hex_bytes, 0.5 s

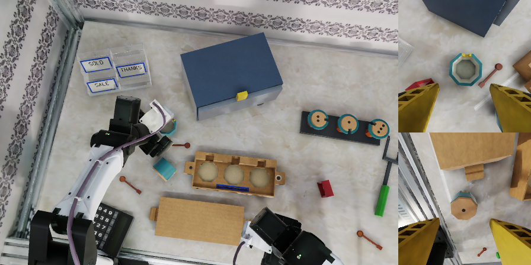R 198 863 -79, 1 100 0, 30 0 95, 81. L -124 885 229, 35 87 35, 69 1 -72, 81. Camera 946, 0 97 24, 100 0 0

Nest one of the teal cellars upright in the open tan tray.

8008008008008008001FC7FA7F78077FC7F980A208
